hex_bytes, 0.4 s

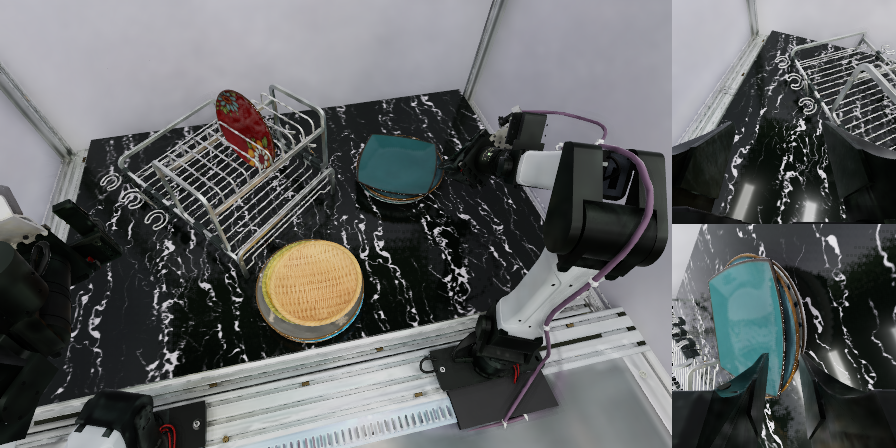R 261 626 590, -32 59 74, 72 66 -22, 27. L -386 435 277, -45 15 88, 88 -10 47, 87. Camera 716, 0 82 57, 100 0 0

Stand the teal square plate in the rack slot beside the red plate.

8018078738087B7811B10800800800800800800000
